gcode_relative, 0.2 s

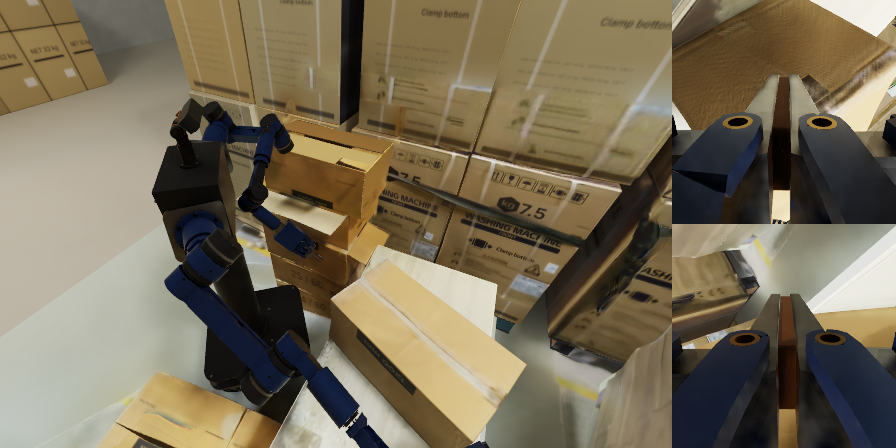R 612 -851 206, 69 13 -71, -71 -8 -70, 0. L 319 -184 295, 67 -32 -68, 75 25 62, 0. Camera 195 -957 1150, 18 73 -66, 97 -24 0

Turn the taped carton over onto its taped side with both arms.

T1 G91 G1 X-4.5 Y11.0 Z-4.5 A1.5 B0.4 C1.0 S0.0
